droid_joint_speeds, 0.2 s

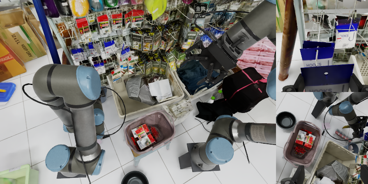R joints -38 -57 -92 -98 107 -82, 220 -184 924, -1 50 -86, 67 64 36, 87. L joints -97 -121 -156 65 112 -14, 430 296 488, 84 26 -47, 31 -95 2, 71. Camera -112 28 1367, 51 -3 -86, -4 -100 1

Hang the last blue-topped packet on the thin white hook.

[0.00, 0.00, 0.00, 0.00, 0.00, 0.00, 0.00, 0.05, 0.01, -0.03, -0.08, 0.02, -0.02, 0.38]
